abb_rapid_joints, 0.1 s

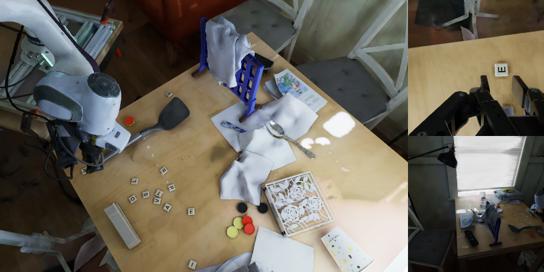R joints -58 23 17 -134 -58 139 -38, 309 -368 48, -33 -32 -89, -73 69 2, 35. Camera 738 -534 820, -14 43 -89, 95 30 0
MoveAbsJ [-58.5,22.7,16.6,-133.9,-57.8,138.8,-38.5], vmax, fine, tool0;
g_MoveTo 35.3;

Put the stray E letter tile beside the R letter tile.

MoveAbsJ [-59.3,19.0,16.1,-138.4,-60.6,141.8,-39.3], vmax, fine, tool0;
g_MoveTo 35.2;
